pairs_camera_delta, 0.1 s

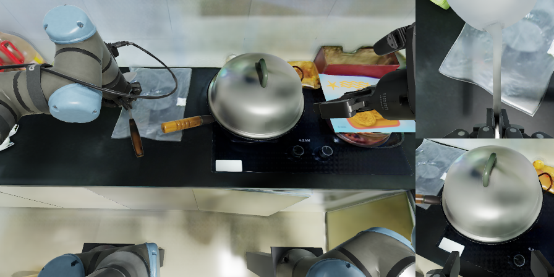R 259 -74 441, -24 -7 97, 92 -32 20, 77. L -251 -104 660, -2 28 96, 93 -34 12, 9. Camera 727, 0 -45 -90

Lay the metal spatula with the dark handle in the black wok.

R: position x=-50 y=+10 z=+2 rotation rx=+2.8 ry=-8.0 rz=-10.5 grip=-4 | L: position x=+25 y=+6 z=-52 rotation rx=-2.5 ry=-5.6 rz=-14.9 grip=-9
